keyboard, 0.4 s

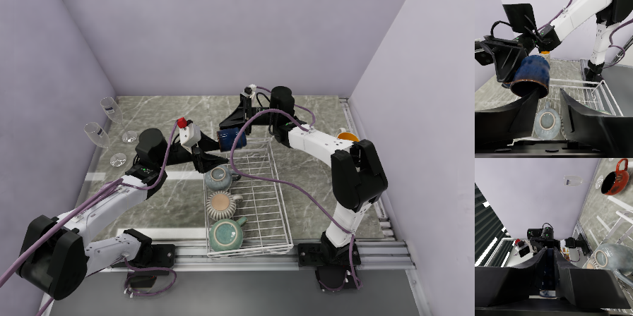R -34 559 452, -100 4 2, 4 100 4, 15. L -34 572 361, 98 -3 20, 20 -1 -98, 45. Camera 854, 1 86 51, 100 -1 0

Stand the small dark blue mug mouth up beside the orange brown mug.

R> r1 w1 x15 L> x45
